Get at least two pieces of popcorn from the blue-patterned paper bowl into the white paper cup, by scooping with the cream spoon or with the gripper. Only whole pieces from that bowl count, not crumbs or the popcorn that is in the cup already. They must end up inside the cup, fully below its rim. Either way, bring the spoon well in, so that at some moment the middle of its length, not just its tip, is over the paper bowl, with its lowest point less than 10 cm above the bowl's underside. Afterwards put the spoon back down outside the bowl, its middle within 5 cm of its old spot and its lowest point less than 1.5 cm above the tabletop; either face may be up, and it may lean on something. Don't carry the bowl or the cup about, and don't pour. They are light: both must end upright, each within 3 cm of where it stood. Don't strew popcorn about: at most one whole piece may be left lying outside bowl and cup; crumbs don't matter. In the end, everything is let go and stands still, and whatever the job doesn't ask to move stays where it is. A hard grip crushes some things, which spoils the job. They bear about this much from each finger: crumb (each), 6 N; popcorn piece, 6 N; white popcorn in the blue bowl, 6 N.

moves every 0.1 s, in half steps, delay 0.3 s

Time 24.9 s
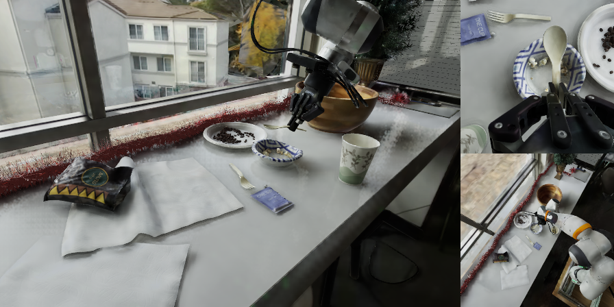C526 R548575435455588487467497594011e586450345

R499510496494502502490
R499510498
R499510502
R499510502
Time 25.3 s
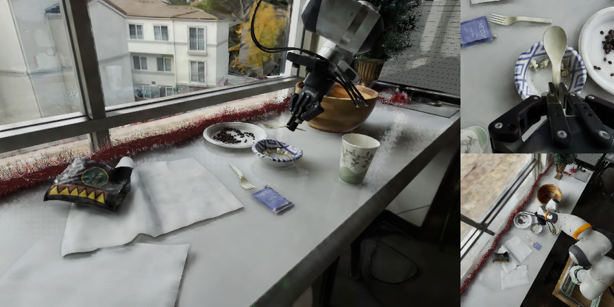C526 R547574435454588486466498594011e586450345

R497508503
R499504502
R499502502
hold
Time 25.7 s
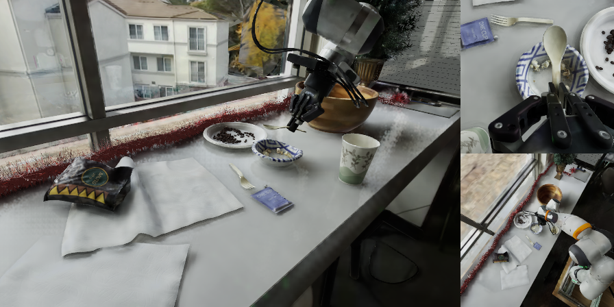C526 R547575434454587484467499594011e586450346

hold
hold
hold
hold
